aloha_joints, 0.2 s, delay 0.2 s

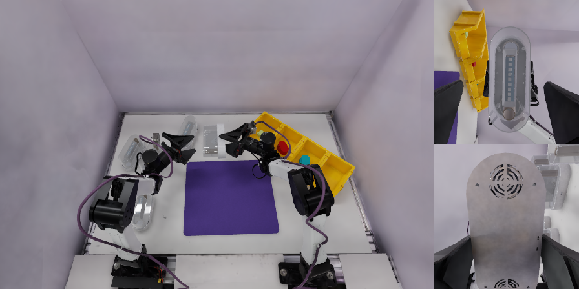R joints 19 124 73 49 -45 90, 459 13 186, 43 90 -2, -3 -1 -100, 70. L joints -6 106 42 62 29 -90, 445 145 177, 82 -58 -4, 4 0 100, 93. Camera -83 6 989, 55 3 -84, 4 -100 -1
[-0.108, 1.844, 0.734, 1.076, 0.512, -1.573, 0.98, 0.337, 2.168, 1.279, 0.860, -0.783, 1.570, 0.74]

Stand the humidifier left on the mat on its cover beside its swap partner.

[-0.107, 1.841, 0.736, 1.082, 0.515, -1.573, 1.00, 0.338, 2.175, 1.281, 0.859, -0.785, 1.569, 0.31]
